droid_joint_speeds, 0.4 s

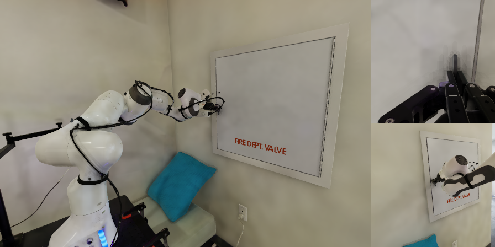R joints 47 63 -48 -64 23 175 12, 912 284 339, 91 0 -41, -5 99 -13, 8. Camera -68 -633 526, 59 78 -20, 79 -61 -5

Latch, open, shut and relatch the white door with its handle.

[-0.38, -0.27, 0.78, -0.13, 0.14, 0.24, -0.16, 1.00]
